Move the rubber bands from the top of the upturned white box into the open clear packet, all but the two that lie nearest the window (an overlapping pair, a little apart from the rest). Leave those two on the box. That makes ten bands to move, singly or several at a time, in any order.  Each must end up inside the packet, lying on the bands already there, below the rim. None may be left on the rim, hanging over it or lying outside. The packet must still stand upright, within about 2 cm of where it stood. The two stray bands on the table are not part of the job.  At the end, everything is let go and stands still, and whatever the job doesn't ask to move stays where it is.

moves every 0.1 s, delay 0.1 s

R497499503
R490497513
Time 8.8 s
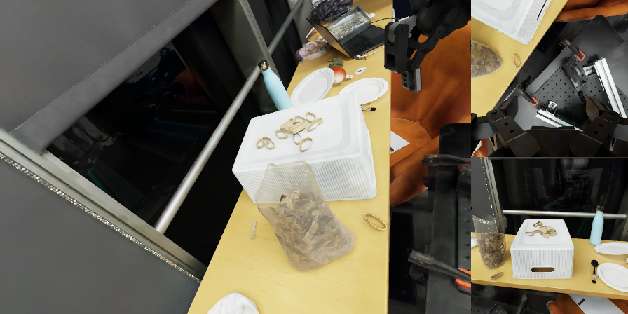C534 R551565329501600501598499518085

R479495528500499500500
R467495543500498500500
R455498555500497500500
R445504564499496500500
R436512570499496500500
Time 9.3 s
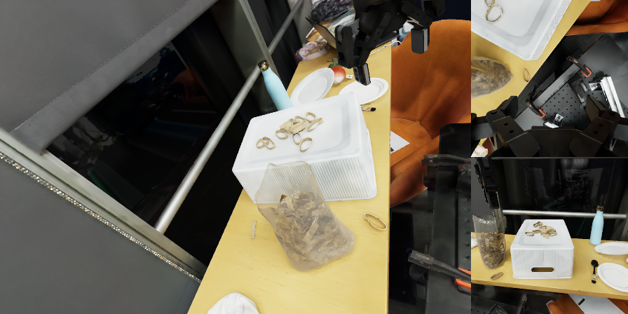C534 R535563349500600501598499521085

R429523573499496500500
R424534573500496500500
R423545570500496500500
R424554563499496500500
R430559554499496500500
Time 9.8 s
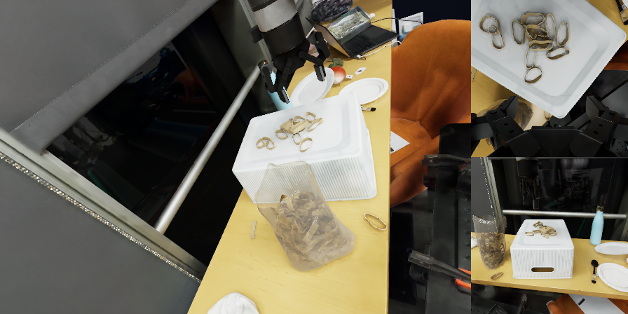C534 R502578381500600501596500527085

R437560544499497500500
R449555534500498500500
R461546523500498500500
R476530513
R489515505
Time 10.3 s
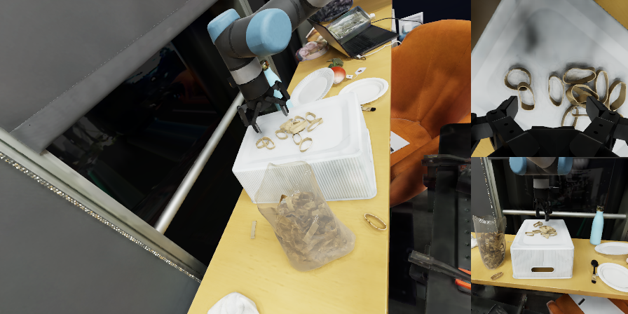C534 R480600396499600501595500531085

R497505501
R500503499
R500503499
R500503498
R500503498
R501502499
R501502499
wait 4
R501501499499500500460
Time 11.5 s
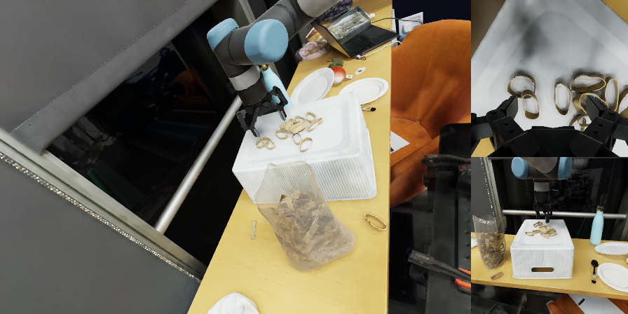C534 R479601396500600500595500531085

R502501499499500500460
R502501499500499500460
R502500499500499500460
R502498499500499500460
R502497499500500500464
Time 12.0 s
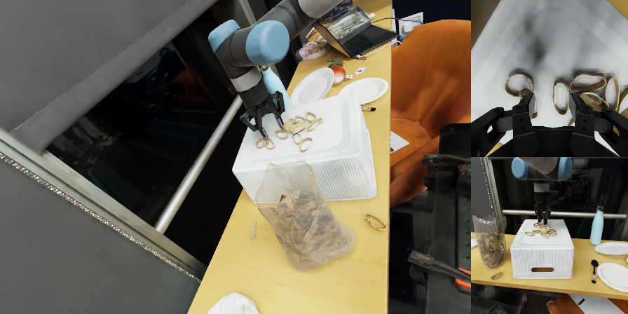C534 R480602395500600499595500532036

R503496499501500500473
R503496499501500500488
R502498500
R500500501
R500502501
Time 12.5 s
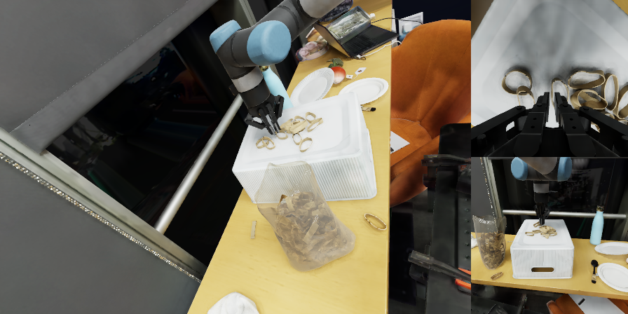C534 R480603395501600499595500532009

R500503501
R500504500
R500503501
R500503501
R500503501
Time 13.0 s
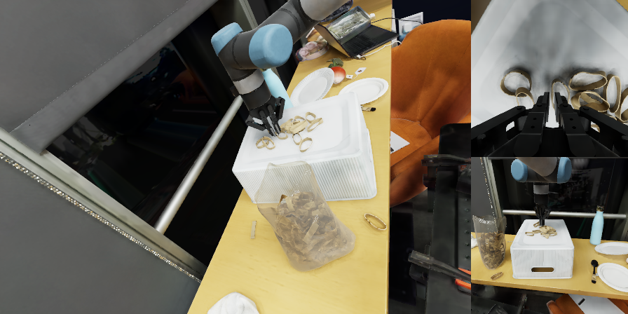C534 R480604395500600500595500532009

R500504500
R500503500
R500503501
R500503501
R500503501
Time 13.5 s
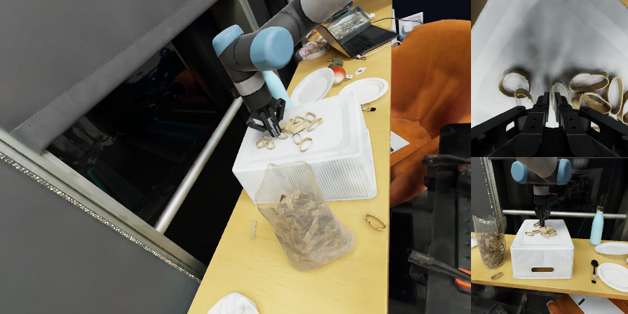C534 R480606395500600500595500532009

R500503500
R500503501
R500503501
R500503501
R500503500
